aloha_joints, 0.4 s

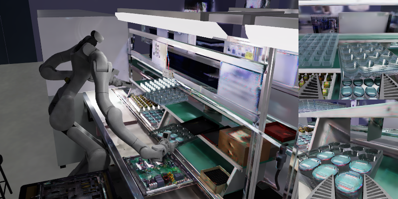R joints -58 -31 5 -48 22 35 66, 445 -288 42, 66 70 -29, 73 -69 0, 55. L joints 127 -4 -9 -164 -6 17 -6, 345 262 304, 94 1 -34, 1 -100 0, 119. Camera -308 -1707 937, 36 87 -34, 93 -38 0
[2.224, -0.065, -0.149, -2.864, -0.099, 0.293, -0.097, 0.99, -1.016, -0.536, 0.093, -0.836, 0.385, 0.605, 1.155, 0.46]

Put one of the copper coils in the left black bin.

[2.224, -0.065, -0.149, -2.864, -0.099, 0.293, -0.097, 0.99, -1.337, -0.627, 0.231, -1.383, 0.477, 0.315, 0.994, 0.25]
